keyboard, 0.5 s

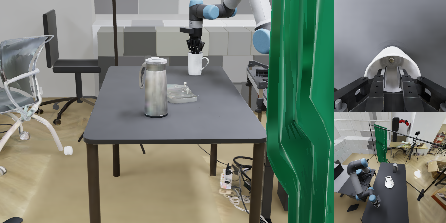R 160 503 2690, 0 100 0, -61 0 79, 20. Camera 614, 0 30 95, 100 -1 0

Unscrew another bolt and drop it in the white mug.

> a2 r63 s13 e13 z11
